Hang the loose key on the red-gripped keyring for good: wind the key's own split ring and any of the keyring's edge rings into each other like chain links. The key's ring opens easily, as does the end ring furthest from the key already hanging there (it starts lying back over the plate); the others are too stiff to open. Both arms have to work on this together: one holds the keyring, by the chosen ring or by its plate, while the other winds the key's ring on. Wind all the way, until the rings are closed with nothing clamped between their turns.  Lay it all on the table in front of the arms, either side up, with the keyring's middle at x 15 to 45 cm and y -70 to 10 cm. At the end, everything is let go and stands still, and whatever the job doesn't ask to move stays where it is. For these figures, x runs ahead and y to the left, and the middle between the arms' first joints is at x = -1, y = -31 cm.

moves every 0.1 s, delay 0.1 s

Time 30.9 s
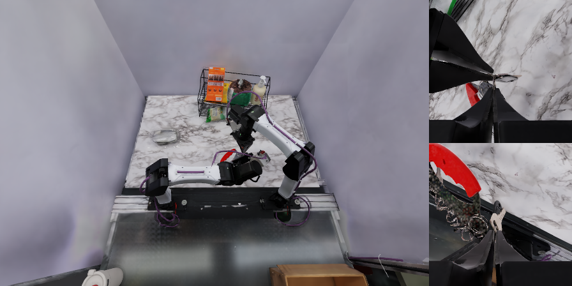C560 R539691346489599498584510554003 L540689339542545579561551439002

R498499496
R498499496
R499499496
R499499496
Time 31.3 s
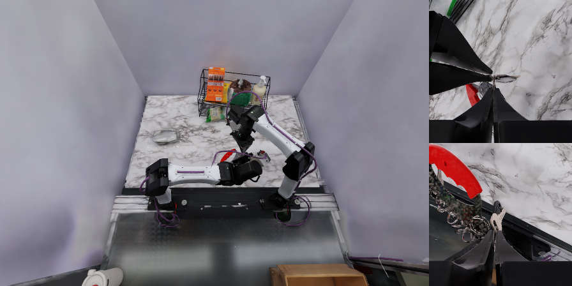C560 R538691346489599499584510553003 L540689339542545579561551439002

R499499497
R499499497
R499499497
R499500497
R499499497
R499499498
R499499499
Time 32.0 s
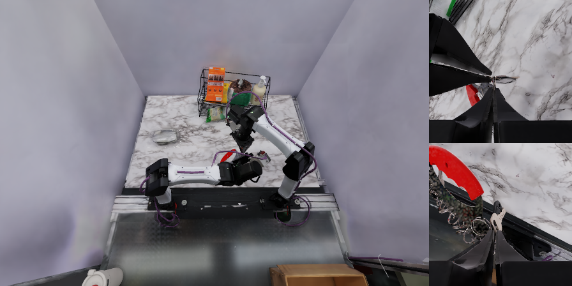C560 R538692346489599498584510553003 L541689338542545579560551439002

R499499499
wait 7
R501499501
R502499502
R504498501
R505498500
R505498500
R505498500
R504498501
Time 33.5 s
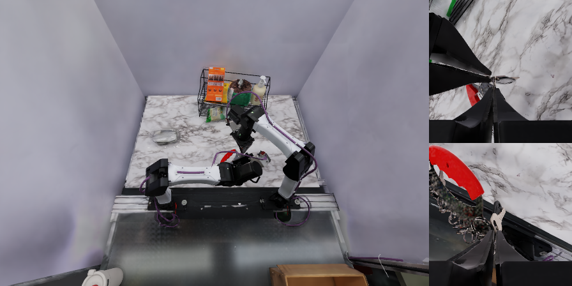C560 R538691346488599498584511553003 L541688338542545579560551439002

R504499501
R504499501
R504499501
R504499501
R504499501
R503499501
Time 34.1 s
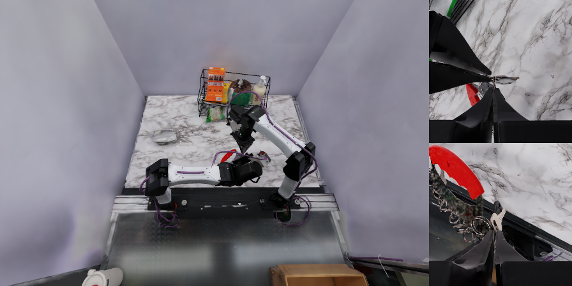C560 R538691346487599498584512553003 L541688338542544579561551439002

R503500500
R502501500
R502501500
R502501500
R502501500
R502501501
R502501501
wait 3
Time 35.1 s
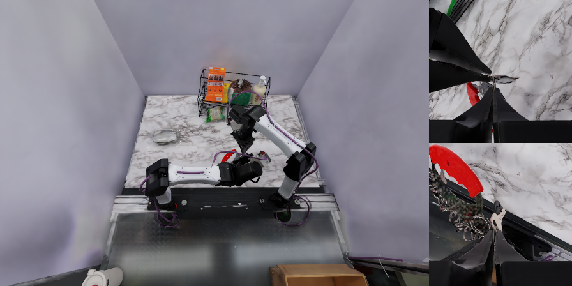C560 R539691345487599497584512554003 L541688338543545578560550438002

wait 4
R502501500
R503502499
R503502499
R502501500 L498499502
L497499502
R501501502 L498498502
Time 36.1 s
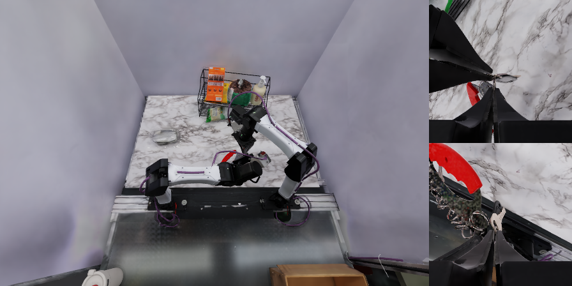C560 R540691345487599497584512553003 L541689338543546578559550437002

R500502502 L499498501
R500503502 L499498501
R500502502 L499498501
R500502503 L499498501
R500502503 L500497501
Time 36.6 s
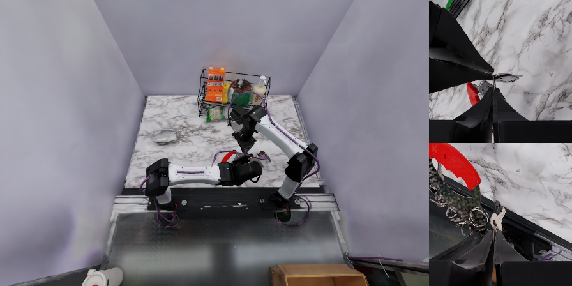C560 R540691344487599497584512554003 L541689338543546578559551437002

R500502502 L500497501
R500501502 L500497501
R500501502 L500497501
R500501502 L500497501
R500501502 L500497501
L500497501
L501498500
L501498500
L501498499
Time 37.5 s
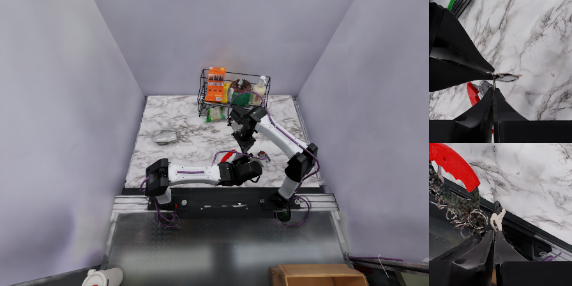C560 R540691345487599498584512554003 L541689338542545579560551439002

L501498499
R499501499
R499502499
R497502498
R496502496
R496502496
R496502496
R496502497
R496502497
R496502497
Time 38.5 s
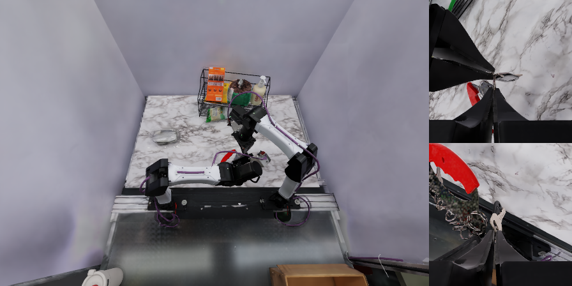C560 R540691345488599499584511554003 L541689338542545579560551439002

R496502497
R496502497
R497501497
R497501498
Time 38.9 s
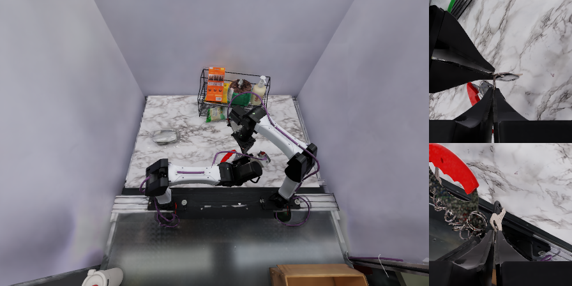C560 R540691345489599499584510554003 L541689338542545579560551438002

R497501498
R497501498
R497501498
R497500498
R498500498 L501499501
R498500499 L501499501
R498500499 L501499501
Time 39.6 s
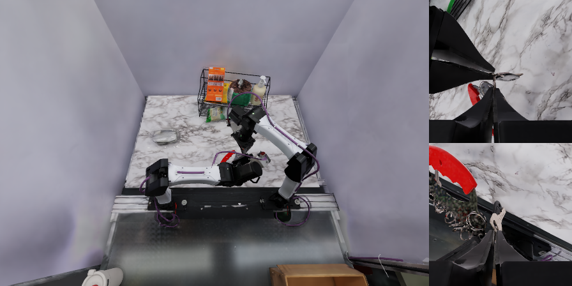C560 R539691345489599499584510553003 L540689338542545579559552438002

R498500499 L501498501
R498499499 L502498501
R499499499 L502498501
R499499499 L502498501
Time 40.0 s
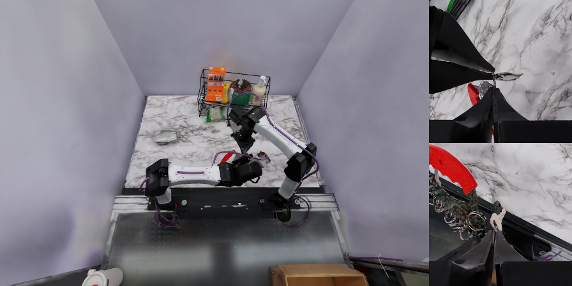C560 R539692345489599499584510553003 L540689338542546579559552438002

R499499499 L502498501
R499499499 L502498501
L502498501
L502498501
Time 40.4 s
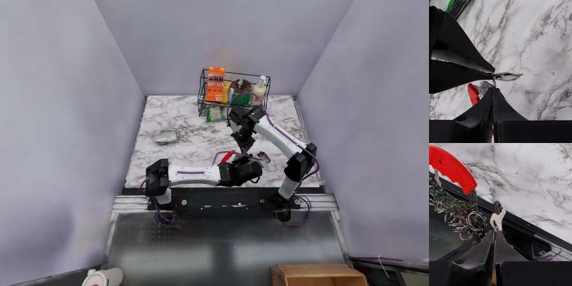C560 R539692345489599499584510553003 L540689338542546579559552438002

L502498501
L502498501
L502498501
L502498501
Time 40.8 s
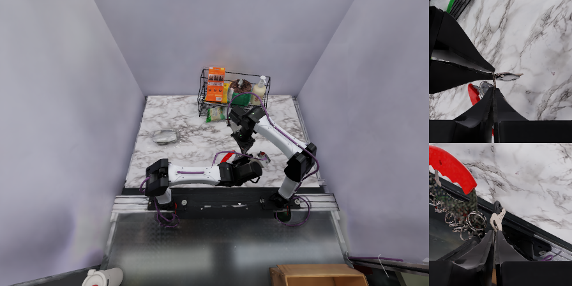C560 R539692345489599499584510553003 L540689338542546579559552438002

L502498501
L502498501
L502498501
L502498501
L502498501
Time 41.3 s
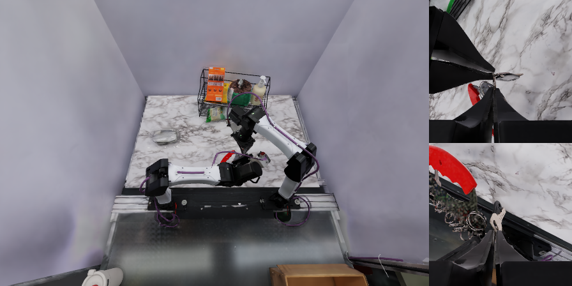C560 R539692345489599499584510553003 L540689338542546579559552438002

L502498501
L502498500
R498499500 L502498500
R498500500 L502498500
R497500501 L502498500
R497499501 L502498501
R497499501 L502498501
R497499501 L502498500
R497499501 L502498500
R497499501 L502498500
R497499501 L502498500
R497499501 L502498500
R497499501 L502498500
R497499501 L502498500
R497499501 L502498500
R497499501 L502498500
R497499501 L502498500
R497499501 L502498500
R497499501 L501498500
R497499501 L502498500
R497499501 L502498500
R497499501 L502498501
R497499501 L501498500
R497499501 L502498500
R497499501 L502498500
R498499503 L501498500
R500499504 L501498500
R499499504 L502498500
R499499504 L502498500
R499499504 L501498500
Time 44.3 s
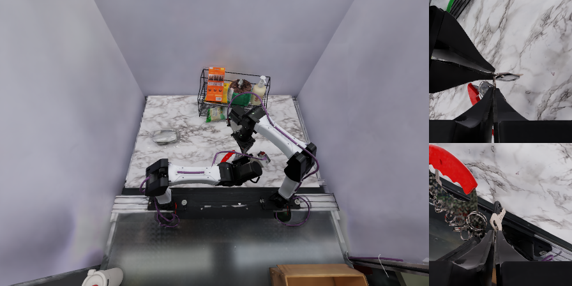C560 R539692345488599498584511553003 L540689338542546578559551438002

R499499504 L501498500
R499499504 L501498500
R499499504 L501498500
R499499504 L501498500
R499499504 L501498500
R499499504 L501498500
R499499504 L501498500
R499499504 L501498500
R499499504
R499499504
R498500504
R497500504501500501498
R497500504
R497500504
R497500504
R497500504
R497500504
R497500504
R497500504
R497500504
R497500504
R497500504
R497500504
R497500504
R497500504
R498500506
R499500507501501501498
R499500507
R499500507
R499500507
R498500507
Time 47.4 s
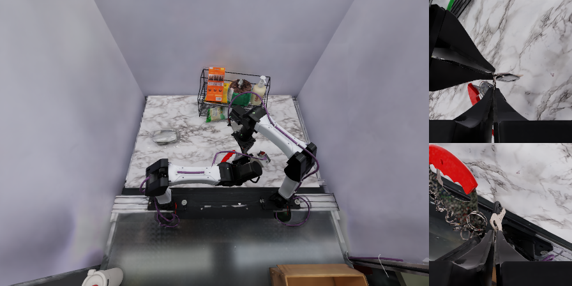C560 R540692345488599497584512552003 L540689338542545578560551438002

R498500507
R498500507
R498500507
R498500507
R498500507
R498500507
R498500507
R498500507
R498500507
R501500506
R503500504500500500498
R505500506
R506501508
R505501508
R505501508
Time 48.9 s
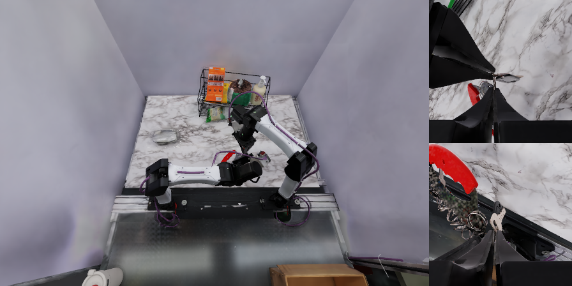C560 R540691345486599495584515551003 L541689338543545578560551438002

R504501508502499498498
R504501508502499498498
R504501508502499498498
R505501508503500497498 L498502500
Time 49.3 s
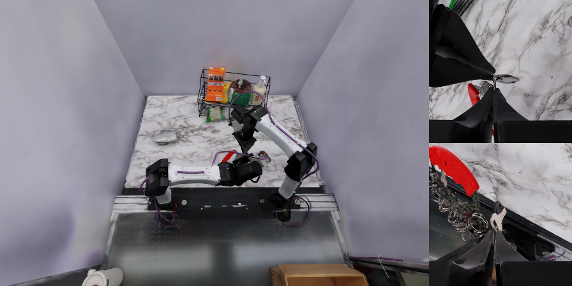C560 R540692345485599494584516552003 L542686339544542579563549439002

R505499507503500498498 L495511498499501505499
R504499507503500498498 L495512498499501505499
R504499507503500498498 L495512498499501505499
R504499507503500498498 L495512498499501505499
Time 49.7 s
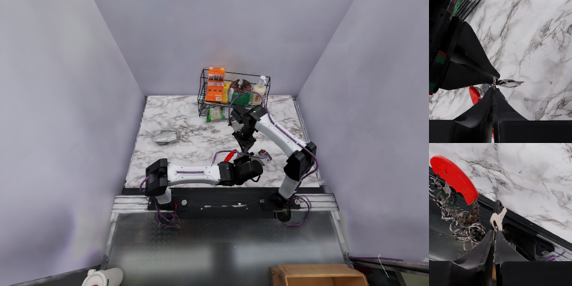C560 R540692345486599494584516552003 L542686339544542580563549440002

R504499506503500498498 L495512498498501505499
R504499506504500498498 L495512498498501505499
R504499506504500498498 L495512498498501505499
R504499506503500498498 L495512497498501505499
R504499505503500498498 L495512497498501505499
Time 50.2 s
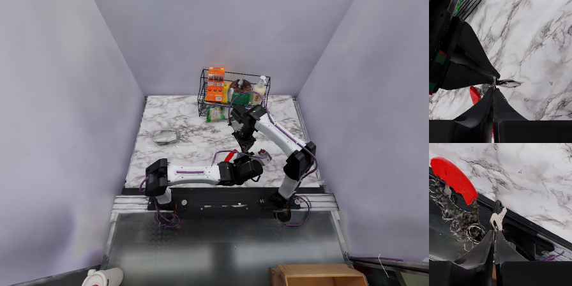C560 R540692346486599494584515552003 L542686339543542580563549440002

R503500504503500499498 L495511497498501505499
R503501503 L496509497499501504499
R503501502 L497507498499501504499
R503501500 L497505498
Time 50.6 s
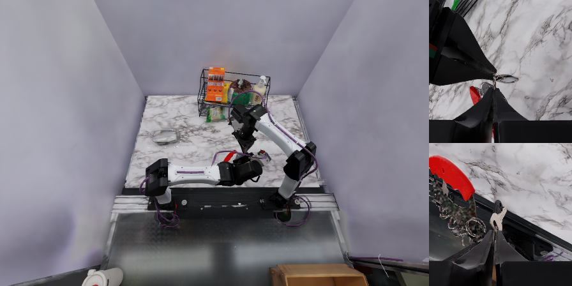C560 R540692346486599495584514552003 L541688339543544579562550439002

R502500499 L499502499
R501500498
R501500498
R501500498
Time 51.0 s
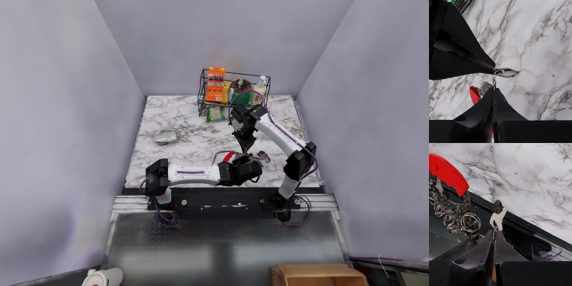C560 R540692346487599496584513552003 L540689338542545579560551439002

R501500499
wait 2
L502499500
L502499500
L502499500
L502499500
R498499499
R495499498
R494499497
R494499496
R494499497
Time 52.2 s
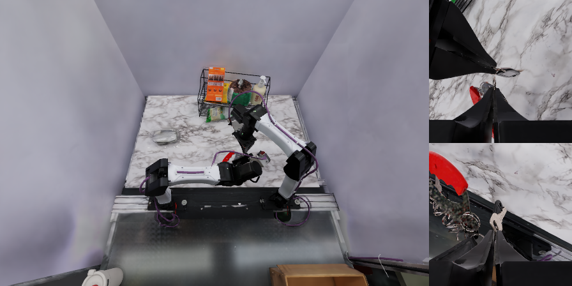C560 R540692346487599496584513553003 L540689338542545579560551439002

R495499497
R496499498
R496499499
R496499499
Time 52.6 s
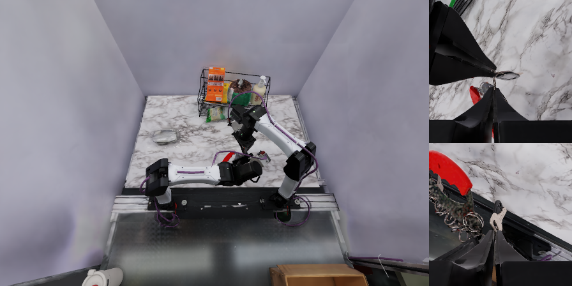C560 R540692346487599495583513553003 L541689338542545579560551439002

R496499499
R496499499
R497499500
R498499500
R498499501
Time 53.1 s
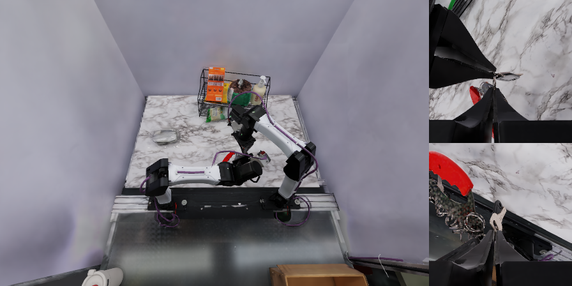C560 R540692345488599496584512552003 L541689338542545579560551439002

R498499500
hold
R498499501
hold
hold
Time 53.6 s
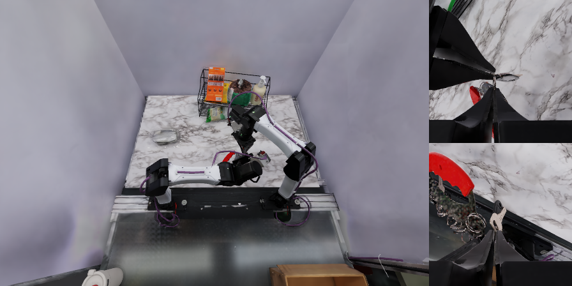C560 R539692345488599496584512552003 L541689338542545579560551439002

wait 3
R499501499
R499501498499499499498
R498501497
R497501496499498500498
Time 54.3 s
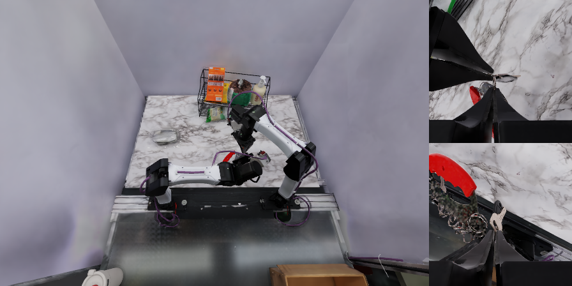C560 R539691346487599497584512553003 L541689339542545579560551439002

R497502496
R497502497
R497502496
R497502496
R497502496
R498502496
R498502497
